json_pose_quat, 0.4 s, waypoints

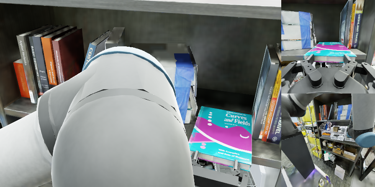R 568 -383 20, 100 3 -3, 3 -100 0, 85. Camera 45 -403 460, 82 34 -47, 38 -92 0
{"arm": {"position": [0.568, -0.383, 0.020], "rotation": [0.012, -0.717, -0.012, -0.697], "gripper": 0.085}}

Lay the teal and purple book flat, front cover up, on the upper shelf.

{"arm": {"position": [0.594, -0.383, 0.019], "rotation": [0.014, -0.718, -0.010, -0.696]}}
